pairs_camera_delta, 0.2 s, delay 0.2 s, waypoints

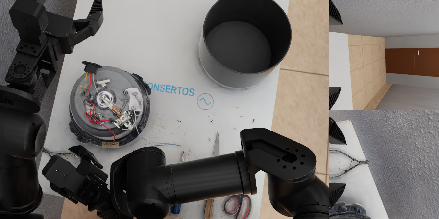R -240 130 967, -58 -23 78, 56 -81 18, 65. L -173 -244 801, 28 -85 45, 96 29 -6, 94. Camera 1023, 0 -21 -98

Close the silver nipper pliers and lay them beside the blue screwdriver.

R: position x=-5 y=-1 z=+21 rotation rx=-0.1 ry=+0.0 rz=+0.0 grip=+1
